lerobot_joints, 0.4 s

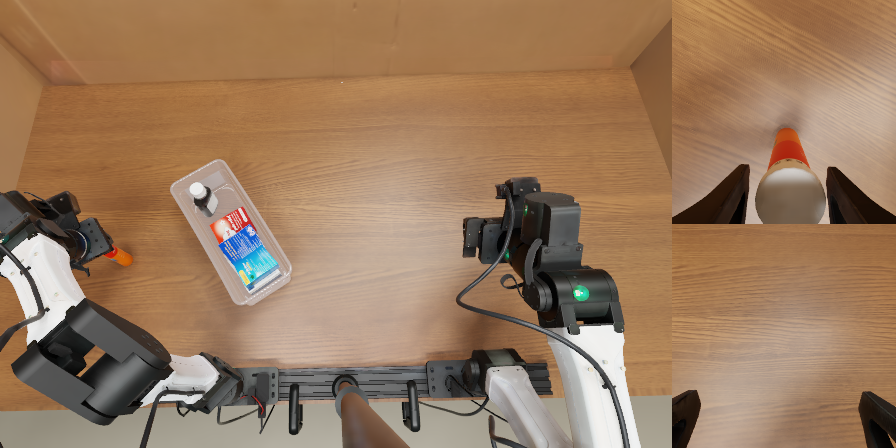R joints 2 52 57 -57 1 1, 253 -248 234, 63 0 -77, 0 -100 0, 94. L joints 46 94 71 -47 7 17, 275 503 127, 32 16 -93, 46 -89 0, 44. Camera 23 29 900, 34 -1 -94, -3 -100 -1
{"right_j1.pos": 1.7, "right_j2.pos": 52.4, "right_j3.pos": 56.7, "right_j4.pos": -56.6, "right_j5.pos": 0.9, "right_j6.pos": 0.9, "right_grip.pos": 99, "left_j1.pos": 46.2, "left_j2.pos": 94.3, "left_j3.pos": 71.0, "left_j4.pos": -46.5, "left_j5.pos": 6.6, "left_j6.pos": 16.9, "left_grip.pos": 47}

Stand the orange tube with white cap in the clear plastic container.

{"right_j1.pos": 1.7, "right_j2.pos": 52.4, "right_j3.pos": 56.7, "right_j4.pos": -56.6, "right_j5.pos": 0.9, "right_j6.pos": 0.9, "right_grip.pos": 100, "left_j1.pos": 46.2, "left_j2.pos": 94.1, "left_j3.pos": 70.7, "left_j4.pos": -46.1, "left_j5.pos": 6.3, "left_j6.pos": 16.4, "left_grip.pos": 35}
